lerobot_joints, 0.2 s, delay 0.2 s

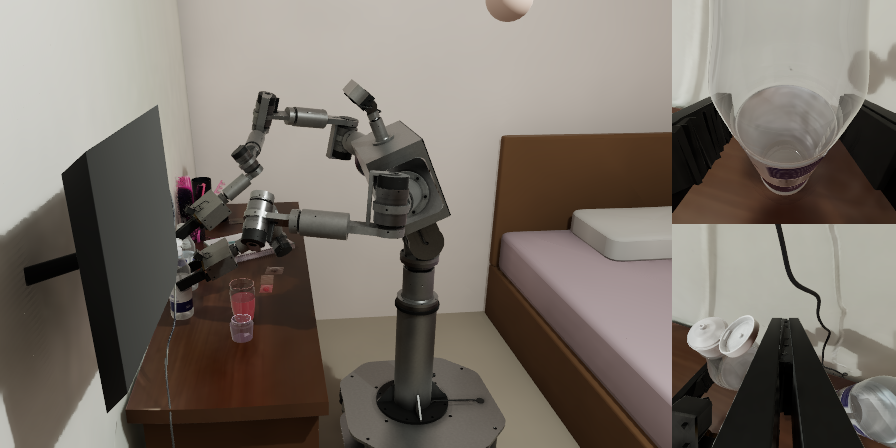R joints 36 83 -9 -65 49 62 83, 761 41 223, 78 26 -57, 31 -95 -1, 0. L joints -29 81 37 -88 -37 87 -136, 753 105 117, 89 16 -42, 17 -98 0, 72. Base. Camera 497 1689 848, -11 -93 -34, -99 12 0
{"right_j1.pos": 35.6, "right_j2.pos": 83.1, "right_j3.pos": -9.2, "right_j4.pos": -65.1, "right_j5.pos": 49.0, "right_j6.pos": 62.3, "right_j7.pos": 82.8, "right_grip.pos": 0, "left_j1.pos": -28.8, "left_j2.pos": 80.9, "left_j3.pos": 36.5, "left_j4.pos": -87.7, "left_j5.pos": -37.2, "left_j6.pos": 87.0, "left_j7.pos": -136.3, "left_grip.pos": 100, "forward.pos": 0.0, "left.pos": 0.0, "turn_left.pos": 0.0}

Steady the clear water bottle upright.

{"right_j1.pos": 35.3, "right_j2.pos": 83.3, "right_j3.pos": -9.2, "right_j4.pos": -64.4, "right_j5.pos": 48.9, "right_j6.pos": 61.9, "right_j7.pos": 82.5, "right_grip.pos": 0, "left_j1.pos": -28.6, "left_j2.pos": 80.8, "left_j3.pos": 36.8, "left_j4.pos": -87.0, "left_j5.pos": -37.0, "left_j6.pos": 86.3, "left_j7.pos": -136.2, "left_grip.pos": 100, "forward.pos": 0.0, "left.pos": 0.0, "turn_left.pos": 0.0}
